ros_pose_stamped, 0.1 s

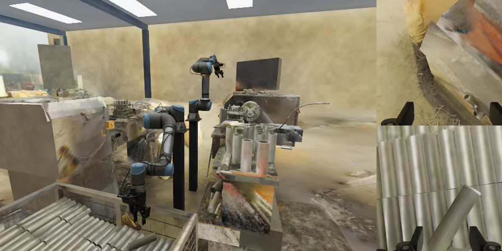R 73 -1169 612, 6 -16 -98, -97 23 -9, 57. L 235 838 1406, 36 31 -88, 70 -71 3, 87. Camera 615 -2063 1384, -27 94 -22, 96 28 0
right_pose: {position: {x: 0.0734, y: -1.1688, z: 0.6116}, orientation: {x: 0.615, y: -0.783, z: 0.082, w: 0.029}}
right_gripper: {position: 0.0567}
left_pose: {position: {x: 0.2347, y: 0.8381, z: 1.4064}, orientation: {x: -0.895, y: -0.371, z: -0.234, w: 0.079}}
left_gripper: {position: 0.0874}

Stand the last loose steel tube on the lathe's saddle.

right_pose: {position: {x: 0.0656, y: -1.1778, z: 0.5630}, orientation: {x: 0.565, y: -0.822, z: 0.075, w: 0.012}}
right_gripper: {position: 0.0563}
left_pose: {position: {x: 0.2348, y: 0.8381, z: 1.4064}, orientation: {x: -0.895, y: -0.372, z: -0.234, w: 0.078}}
left_gripper: {position: 0.0875}
